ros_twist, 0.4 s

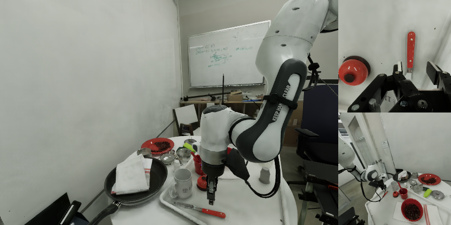R 520 150 84, 3 1 -100, -23 97 1, 42. Camera 396 562 527, 55 -80 -25, -83 -55 -7

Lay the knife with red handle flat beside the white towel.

twist: {linear: {x: 0.002, y: 0.003, z: -0.001}, angular: {x: 0.00, y: -0.01, z: 0.00}}
gripper: {position: 0.043}
